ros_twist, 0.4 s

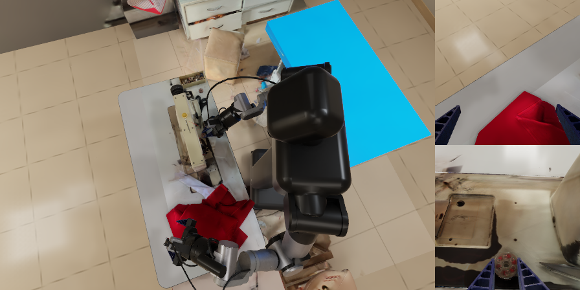R 358 -167 20, 74 35 -57, 43 -90 0, 25. L 437 330 202, 78 -20 -59, -26 -97 -2, 103. Camera 260 203 1123, 2 -27 -96, -100 -5 0

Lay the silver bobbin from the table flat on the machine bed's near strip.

right_twist: {linear: {x: 0.000, y: 0.000, z: -0.013}, angular: {x: 0.00, y: 0.00, z: 0.00}}
right_gripper: {position: 0.000}
left_twist: {linear: {x: 0.000, y: 0.000, z: 0.000}, angular: {x: 0.00, y: 0.00, z: 0.00}}
left_gripper: {position: 0.103}
